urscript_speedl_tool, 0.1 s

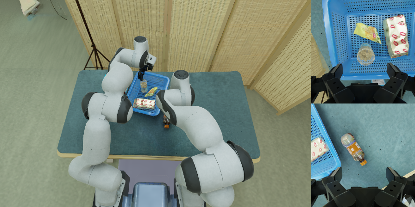R 120 1013 536, -1 100 0, 79 1 -61, 85. L -81 1058 818, 1 100 0, -31 0 -95, 85. Camera 1264, 0 88 48, 100 0 0

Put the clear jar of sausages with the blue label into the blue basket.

speedl(in_tool([0.000, 0.000, 0.000, 0.00, 0.00, 0.00]), a=5) # right
rq_move(0) # right
speedl(in_tool([0.003, 0.000, -0.010, 0.00, 0.00, 0.00]), a=5) # left
rq_move(0) # left
